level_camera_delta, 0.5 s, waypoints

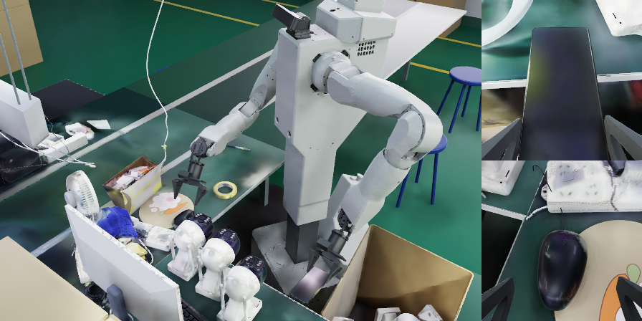R -218 1208 1491, -28 72 -64, -93 -2 37, 89. L 259 1225 1115, -52 60 -61, -76 1 66, 70. Camera 1298, 0 56 83, 100 0 0

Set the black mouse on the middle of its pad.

R502507492498507498501 L501501500501500499459
